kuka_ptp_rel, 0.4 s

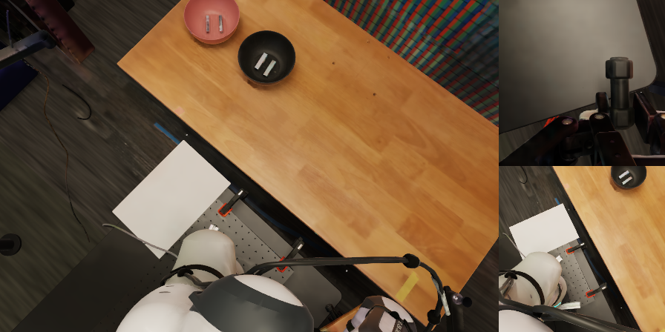R joints -49 -3 -18 -161 17 145 24, 152 -278 59, 8 26 -96, 96 -27 1, 21. Camera 139 22 1006, 14 14 -98, 71 -71 0

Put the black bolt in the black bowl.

PTP_REL {A1 0.36, A2 0.20, A3 -0.34, A4 0.09, A5 0.05, A6 0.03, A7 -0.04}
GRIP(0.1)
